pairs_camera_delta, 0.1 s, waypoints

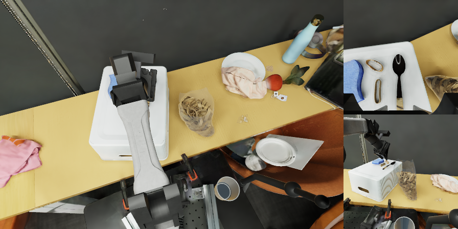R -94 -75 702, 12 -31 94, 99 14 -8, 43. Camera 827, 0 -45 -89

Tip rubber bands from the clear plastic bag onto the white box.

position x=+42 y=-11 z=-48 rotation rx=+4.1 ry=+0.4 rz=-5.6 grip=-1
